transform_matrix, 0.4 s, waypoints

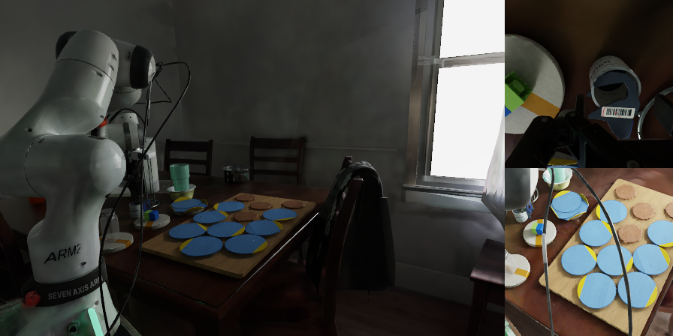R 377 552 68, 2 2 -100, 9 100 2, 71. Camera -123 -622 437, 69 69 -21, 70 -71 -4
matrix: -0.996 0.088 0.016 0.377 0.088 0.996 0.016 0.552 -0.015 0.017 -1.000 0.068; gripper: 0.071

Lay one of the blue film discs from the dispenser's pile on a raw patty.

matrix: -0.843 -0.537 0.002 0.406 -0.537 0.843 0.026 0.517 -0.016 0.021 -1.000 0.100; gripper: 0.050
